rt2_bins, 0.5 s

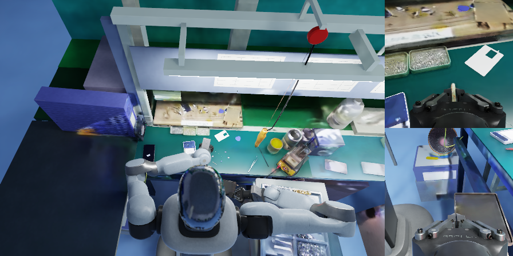R 229 -190 -39, 16 75 -65, 98 -21 0, 2. L 556 -80 11, 66 -17 -73, -26 -97 0, 9. Camera -145 28 1368, 52 0 -86, 1 -100 1

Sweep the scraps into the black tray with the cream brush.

0 128 129 128 128 128 128 255 122 107 127 128 126 128 242
